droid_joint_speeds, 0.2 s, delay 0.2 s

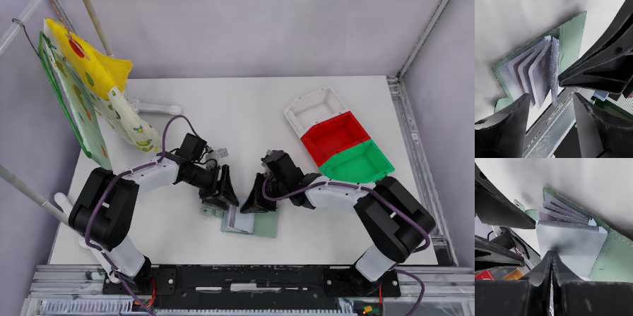R joints 41 95 44 0 -28 58, 200 14 49, 10 72 -68, -9 -68 -73, 0. L joints -25 98 51 -24 46 -25, 213 56 59, -10 -75 -65, -9 -64 76, 49. Camera -134 2 972, 48 3 -88, 1 -100 -3

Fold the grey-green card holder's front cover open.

[0.00, 0.00, 0.00, 0.00, 0.00, 0.00, 1.00, -0.07, 0.07, -0.04, 0.18, -0.03, -0.10, 0.41]
